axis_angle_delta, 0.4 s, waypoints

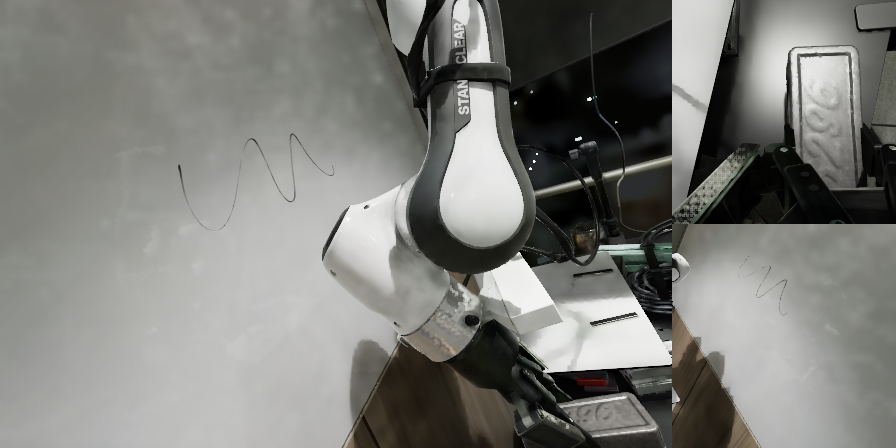R 289 267 66, -46 -14 -88, -30 95 0, 47. Camera 216 595 444, 61 -78 -18, -76 -49 -43

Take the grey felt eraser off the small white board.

position: -2.5 -0.4 -2.5; rotation: -0.42 0.86 -0.28 1.5; gripper: 0.7
